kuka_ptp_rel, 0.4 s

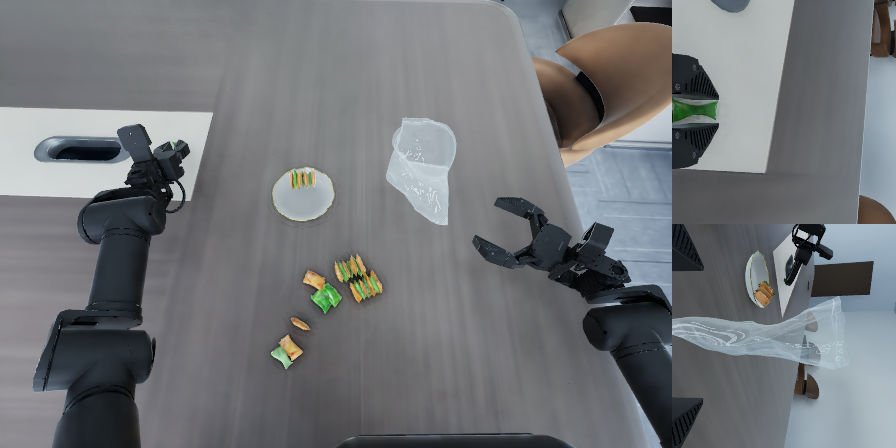R joints 9 -45 1 -89 -41 -9 52, 489 -268 95, 60 79 -16, 80 -60 0, 108. L joints -45 33 -20 -49 40 27 5, 739 473 40, 83 18 -53, 21 -98 0, 23. Camera 161 54 756, 43 -1 -90, -2 -100 0

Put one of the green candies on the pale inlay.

L: PTP_REL {A1 -0.34, A2 -0.45, A3 -0.14, A4 1.15, A5 -0.25, A6 -0.53, A7 0.06}
L: GRIP(35.4)
